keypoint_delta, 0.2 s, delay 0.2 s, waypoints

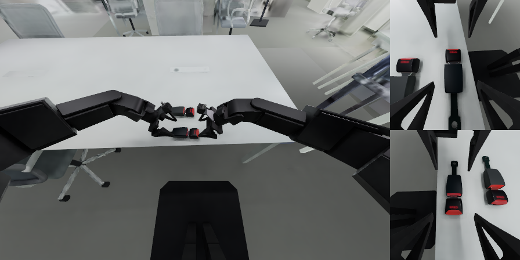R 26 417 254, -68 73 4, 5 -1 100, 79. L -100 420 257, 71 71 -6, -6 -3 -100, 80. Base. Camera 492, 0 87 50, 100 0 0

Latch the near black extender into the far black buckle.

R522477500498500498499497507 L477478501500501497500499506 B500500500
